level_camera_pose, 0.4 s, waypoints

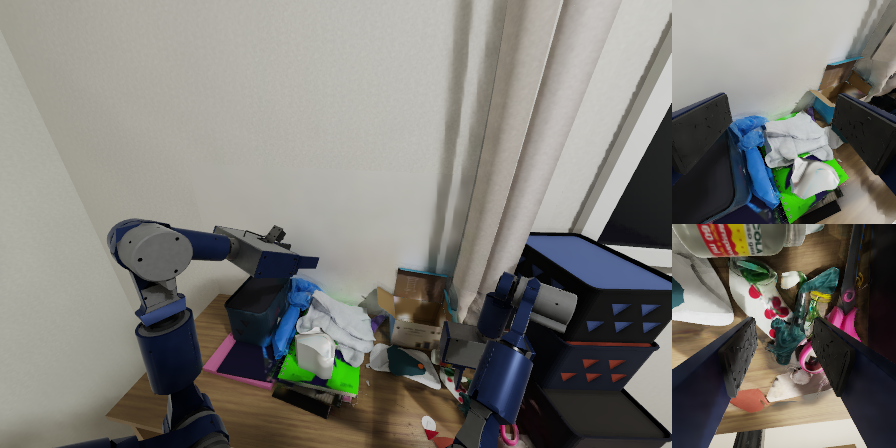R 322 572 341, 5 100 4, 96 -4 -27, 45. L -85 287 458, 53 50 69, 79 1 -61, 85. Base. Camera 621, 0 41 91, 100 -1 0
R580643335505600504596496473045 L479572365553550569579501439085 B500500500

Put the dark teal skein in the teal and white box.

R582652336505600504596496472044 L479572365553550569579501439086
